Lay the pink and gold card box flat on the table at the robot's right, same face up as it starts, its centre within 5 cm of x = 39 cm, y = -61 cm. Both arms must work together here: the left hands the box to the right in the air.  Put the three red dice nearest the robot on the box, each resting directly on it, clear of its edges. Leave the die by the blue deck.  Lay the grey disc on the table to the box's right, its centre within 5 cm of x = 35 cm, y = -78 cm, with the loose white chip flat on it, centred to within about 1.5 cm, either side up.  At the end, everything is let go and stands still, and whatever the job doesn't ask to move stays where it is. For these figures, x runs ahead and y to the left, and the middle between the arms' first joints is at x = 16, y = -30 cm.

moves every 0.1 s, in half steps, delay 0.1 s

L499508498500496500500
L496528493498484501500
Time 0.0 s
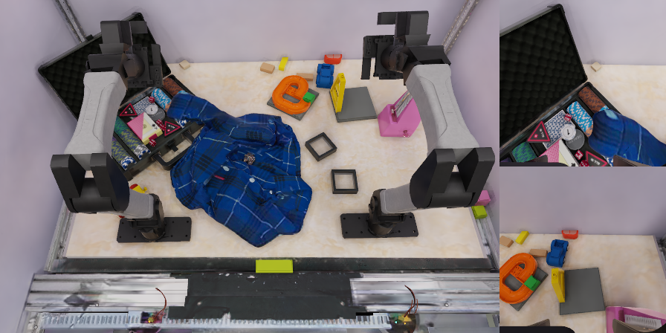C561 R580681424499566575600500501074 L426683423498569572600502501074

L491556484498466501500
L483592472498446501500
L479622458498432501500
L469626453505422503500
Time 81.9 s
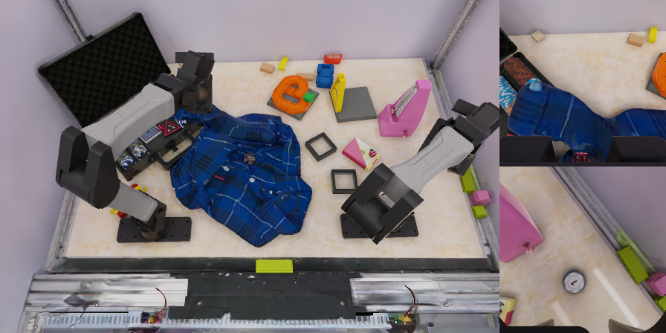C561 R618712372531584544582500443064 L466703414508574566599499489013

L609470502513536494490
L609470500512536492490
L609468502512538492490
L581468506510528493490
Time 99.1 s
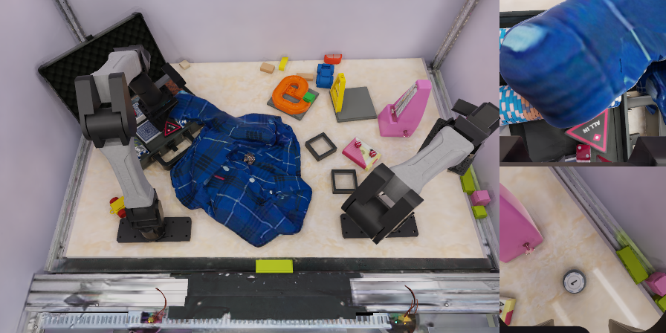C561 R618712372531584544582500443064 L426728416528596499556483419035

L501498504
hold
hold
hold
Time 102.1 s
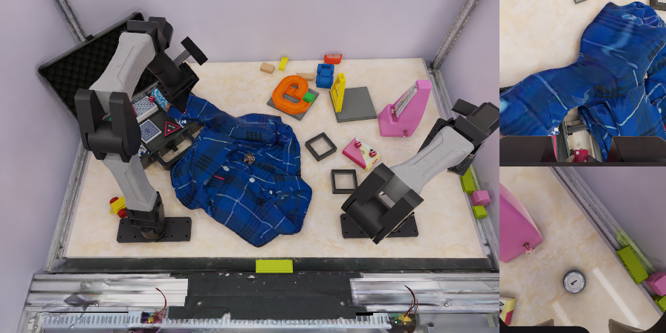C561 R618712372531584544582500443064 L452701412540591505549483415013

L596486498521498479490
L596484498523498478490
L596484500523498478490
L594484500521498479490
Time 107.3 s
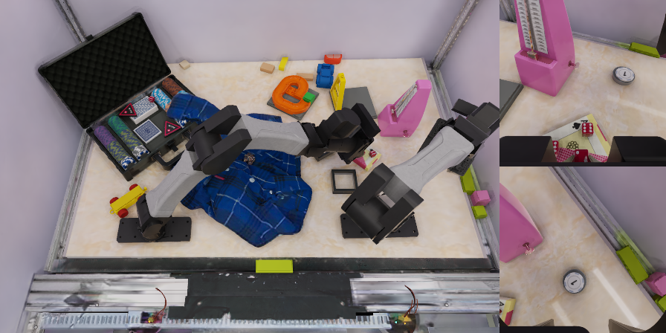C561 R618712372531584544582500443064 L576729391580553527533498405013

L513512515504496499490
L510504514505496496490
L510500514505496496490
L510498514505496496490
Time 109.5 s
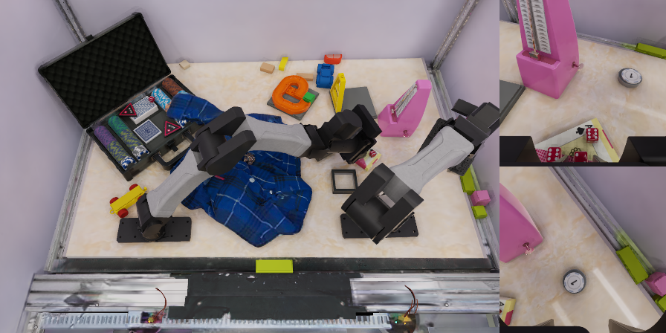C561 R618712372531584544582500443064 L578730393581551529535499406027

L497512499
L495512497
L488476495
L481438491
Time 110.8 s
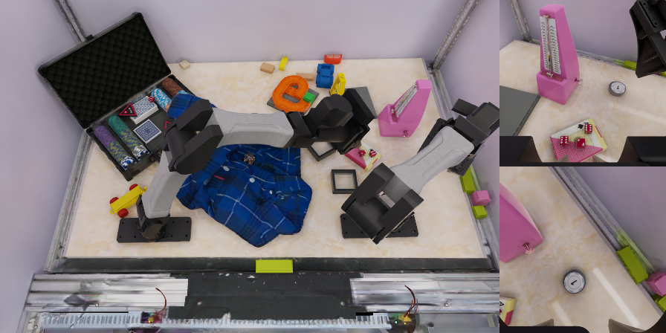C561 R618712372531584544582500443064 L568711389582550530535499406027

L476480491
L478474490
L482472491
L490472495
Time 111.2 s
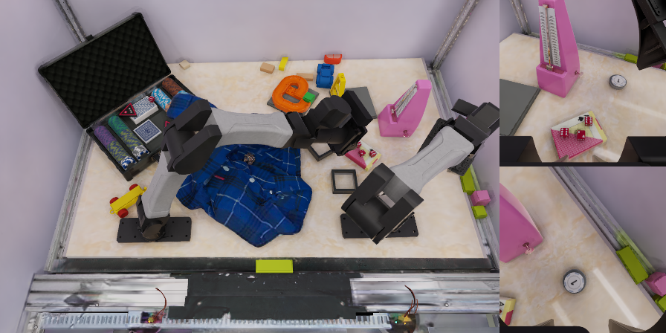C561 R618712372531584544582500443064 L566711388580552529535500406027

L497482497
hold
L500508500
L501508502
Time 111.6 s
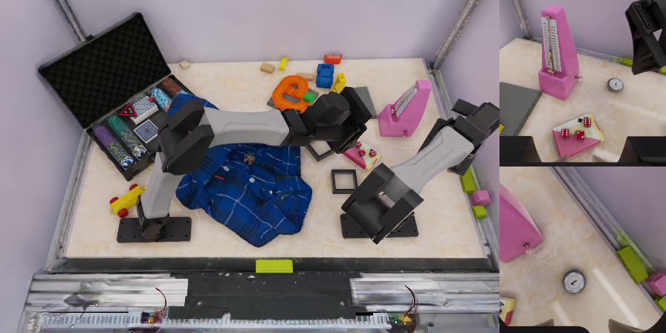C561 R618712372531584544582500443064 L565707388581551530535500406027

L501506502
L503504501
L503504501
L503504501
L503504501
L503504501
L503504501
L503504501
L501504502
L503504501
L503504501
L503504501
L503504501
hold
L501504502
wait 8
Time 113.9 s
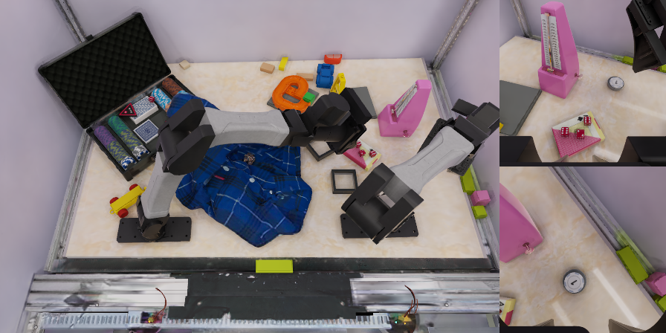C561 R618712372531584544582500443064 L565708388580552529535500406027

done
